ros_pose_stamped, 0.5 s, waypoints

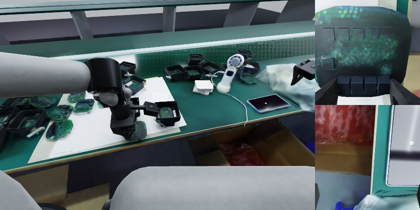R 394 -438 143, 0 0 -100, 97 26 0, 89. L 315 171 34, -2 -1 -100, -98 -17 2, 46. Base. Camera 63 62 418, 70 1 -72, 0 -100 -1
right_pose: {position: {x: 0.3937, y: -0.4385, z: 0.1433}, orientation: {x: 0.610, y: 0.793, z: -0.001, w: 0.000}}
right_gripper: {position: 0.0893}
left_pose: {position: {x: 0.3147, y: 0.1709, z: 0.0341}, orientation: {x: 0.766, y: -0.643, z: -0.003, w: 0.009}}
left_gripper: {position: 0.0461}
base: {forward: 0.0000, left: 0.0000, turn_left: 0.000}

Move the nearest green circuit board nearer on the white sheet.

right_pose: {position: {x: 0.3937, y: -0.4385, z: 0.1433}, orientation: {x: 0.610, y: 0.792, z: -0.001, w: 0.000}}
right_gripper: {position: 0.0900}
left_pose: {position: {x: 0.3174, y: 0.1707, z: 0.0298}, orientation: {x: 0.768, y: -0.641, z: 0.000, w: 0.005}}
left_gripper: {position: 0.0572}
base: {forward: -0.0002, left: 0.0002, turn_left: 0.000}
